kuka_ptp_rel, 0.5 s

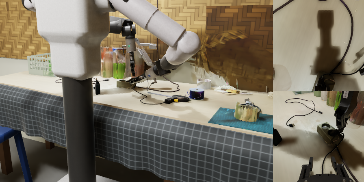R joints 15 56 -53 -97 37 0 23, 394 -80 64, 41 78 -47, 89 -46 0, 46. L joints -73 4 88 -53 -25 67 -50, 512 -11 84, 4 -8 -100, -92 -40 -1, 19. Camera -920 -738 408, 87 43 -26, 44 -90 0

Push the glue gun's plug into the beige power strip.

R: GRIP(47.5)
L: PTP_REL {A1 1.37, A2 -1.90, A3 0.82, A4 4.21, A5 0.14, A6 -2.50, A7 -0.08}
L: GRIP(19.0)
